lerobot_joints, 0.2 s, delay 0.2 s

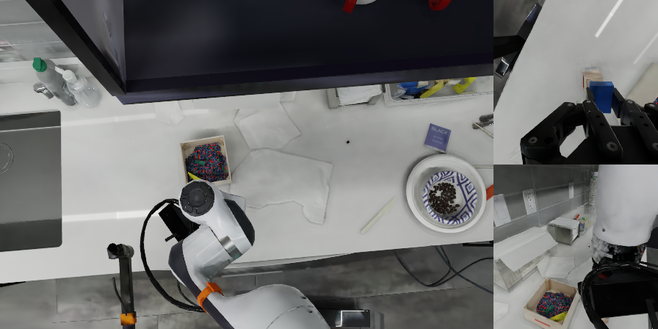R joints 19 4 18 -129 -4 132 90, 424 309 100, -1 -4 -100, 78 62 -3, 28. Camera 346 223 1296, 18 1 -98, 4 -100 0
{"j1.pos": 19.1, "j2.pos": 4.5, "j3.pos": 17.5, "j4.pos": -128.5, "j5.pos": -3.6, "j6.pos": 131.7, "j7.pos": 90.1, "grip.pos": 31}

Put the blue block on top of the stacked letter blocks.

{"j1.pos": 18.5, "j2.pos": 5.3, "j3.pos": 17.6, "j4.pos": -133.1, "j5.pos": -2.9, "j6.pos": 138.8, "j7.pos": 84.7, "grip.pos": 0}
